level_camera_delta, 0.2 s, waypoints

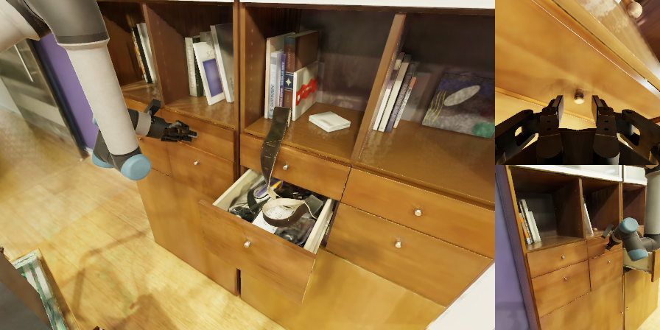R -209 427 793, 76 49 43, 65 -65 -40, 35. Camera 708, 1 57 82, 100 -1 0

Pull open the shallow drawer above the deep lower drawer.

R502500499500500500497
